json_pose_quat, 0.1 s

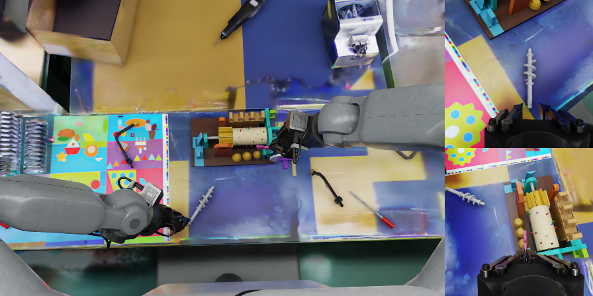R 405 -114 138, 8 35 -93, 99 -16 2, 4. L 231 125 70, 7 -34 -94, -54 -80 25, 29. Camera 136 23 1135, 26 -1 -96, -3 -100 0
{"right": {"position": [0.405, -0.114, 0.138], "rotation": [0.111, -0.748, -0.638, -0.148], "gripper": 0.004}, "left": {"position": [0.231, 0.125, 0.070], "rotation": [0.157, 0.946, -0.270, 0.083], "gripper": 0.029}}

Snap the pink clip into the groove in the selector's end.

{"right": {"position": [0.426, -0.136, 0.140], "rotation": [0.090, -0.738, -0.658, -0.114], "gripper": 0.000}, "left": {"rotation": [0.158, 0.946, -0.269, 0.083]}}
